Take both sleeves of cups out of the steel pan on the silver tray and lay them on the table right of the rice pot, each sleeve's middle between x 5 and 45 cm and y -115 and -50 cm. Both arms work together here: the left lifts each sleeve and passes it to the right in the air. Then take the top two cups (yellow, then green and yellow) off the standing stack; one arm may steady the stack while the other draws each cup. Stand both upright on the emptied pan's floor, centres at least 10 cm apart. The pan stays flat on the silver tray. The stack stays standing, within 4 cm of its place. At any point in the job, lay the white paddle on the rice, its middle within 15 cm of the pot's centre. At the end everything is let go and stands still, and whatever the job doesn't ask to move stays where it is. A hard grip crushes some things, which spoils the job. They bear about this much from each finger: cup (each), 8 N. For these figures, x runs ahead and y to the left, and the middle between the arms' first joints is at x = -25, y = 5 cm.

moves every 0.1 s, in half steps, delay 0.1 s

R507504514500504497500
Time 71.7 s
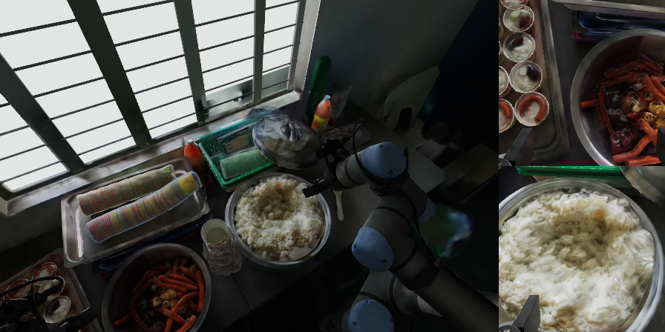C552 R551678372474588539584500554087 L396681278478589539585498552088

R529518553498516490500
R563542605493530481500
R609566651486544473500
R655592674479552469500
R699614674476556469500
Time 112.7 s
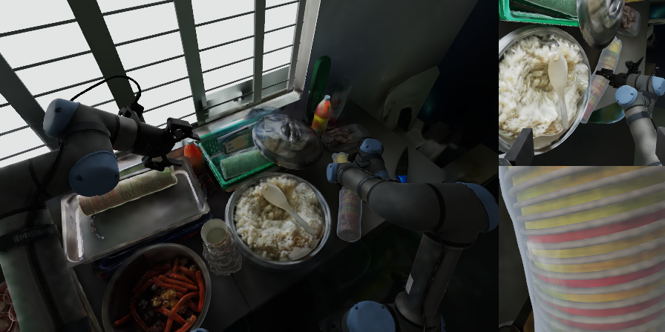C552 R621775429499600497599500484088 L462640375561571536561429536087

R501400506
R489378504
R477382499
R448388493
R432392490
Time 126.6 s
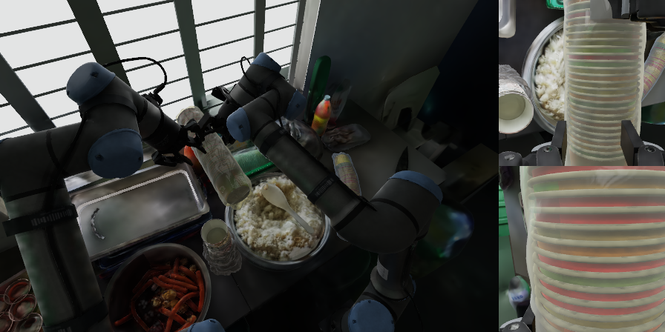C552 R466659394439571464564571531080 L467637367540588524576453545042

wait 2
R511508517501502498490
R547526565505510494490
R605552633512520486490
R676578694519532477490
R635558641514522483490
R679568657514526477490
R746582677514532470490
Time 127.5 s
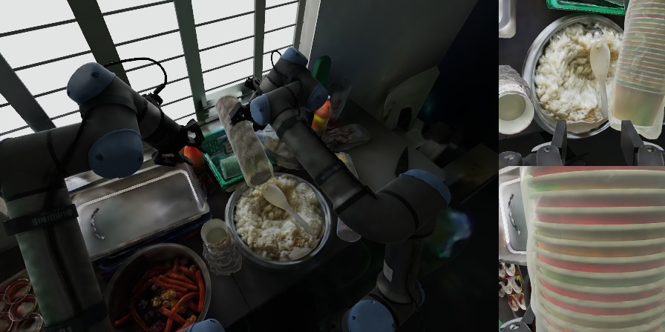C552 R492671423444580481576560526080 L467637367540588524576453545042

R727576659512530473490
R765578638512530471490
R825584626508534465490
R798576611507532467490
R807570572501530467490
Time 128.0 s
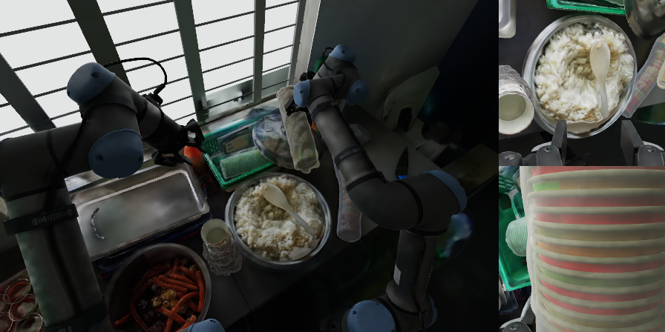C552 R562692459465594502594534506080 L467637367540588524576453545042

R842570541500530466490
R813564535499528470490
R788556499495524472490
R784552472492524472490
R759546471492522475490
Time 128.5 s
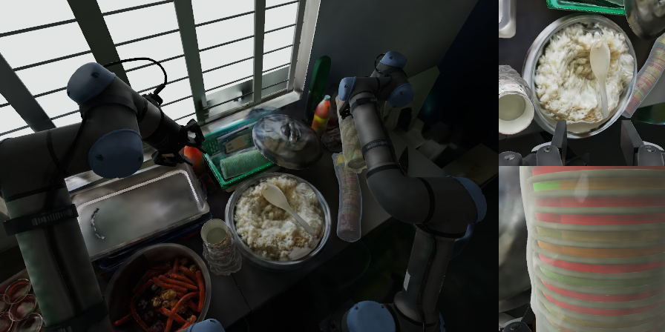C552 R628705463488599504598512486080 L467637367540588524576453545042

R704534459493516481490
R662526459494512485490
R669528454493514484490
R575512476498506493490
R519506493
